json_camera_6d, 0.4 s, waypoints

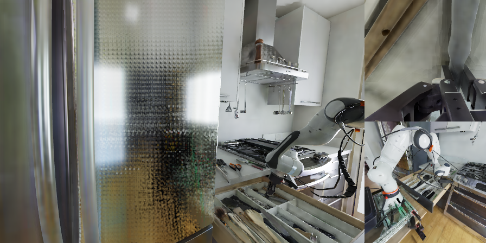R 566 495 975, -29 93 22, -47 5 -88, 15. Camera 429, 3 -100 -9
{"arm": {"position": [0.566, 0.495, 0.975], "rotation": [0.831, 0.360, -0.425, -0.474, 0.055, -0.879], "gripper": 0.015}}

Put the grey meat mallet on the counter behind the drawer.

{"arm": {"position": [0.569, 0.468, 0.970], "rotation": [0.860, 0.253, -0.443, -0.472, 0.061, -0.880], "gripper": 0.000}}
